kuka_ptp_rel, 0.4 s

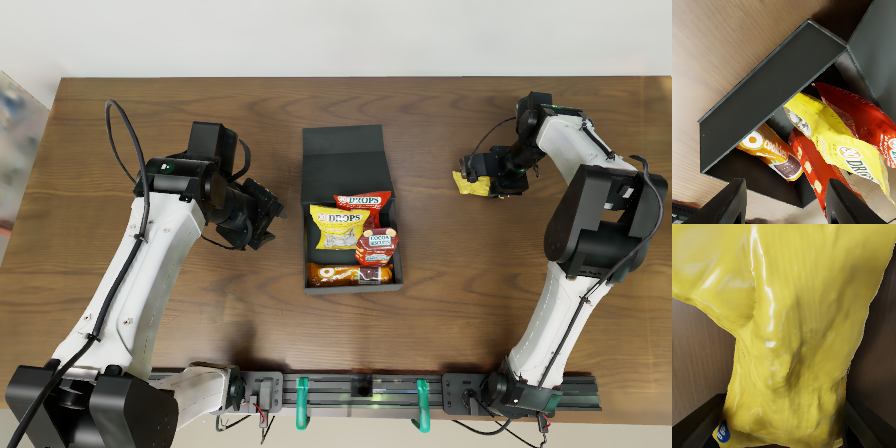R joints -8 135 103 -58 -5 -100, 442 -306 14, 0 8 -100, 100 2 1, 55. L joints -6 85 71 -66 23 -59, 284 157 181, 12 -39 -91, 77 -54 33, 37. Camera 68 38 792, 33 2 -94, 1 -100 -2

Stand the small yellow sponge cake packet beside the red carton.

R: PTP_REL {A1 0.02, A2 -0.05, A3 -0.07, A4 0.02, A5 -0.02, A6 0.02}
R: GRIP(51.0)
L: PTP_REL {A1 -2.72, A2 -17.86, A3 -12.65, A4 11.53, A5 1.47, A6 17.58}
L: GRIP(53.7)
